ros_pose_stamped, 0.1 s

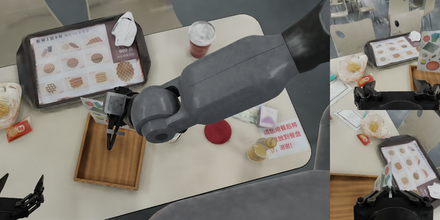R 422 95 237, 42 37 -83, 89 -36 28, 9. L 289 330 216, 77 -22 -60, -27 -96 0, 89. Camera 111 10 1080, 30 -7 -95, -22 -98 0
right_pose: {position: {x: 0.4223, y: 0.0947, z: 0.2369}, orientation: {x: -0.773, y: -0.563, z: -0.291, w: 0.030}}
right_gripper: {position: 0.0087}
left_pose: {position: {x: 0.2889, y: 0.3303, z: 0.2158}, orientation: {x: 0.886, y: -0.119, z: 0.444, w: 0.062}}
left_gripper: {position: 0.0894}

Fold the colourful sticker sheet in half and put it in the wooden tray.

right_pose: {position: {x: 0.3725, y: 0.1156, z: 0.2013}, orientation: {x: -0.779, y: -0.563, z: -0.270, w: 0.059}}
right_gripper: {position: 0.0000}
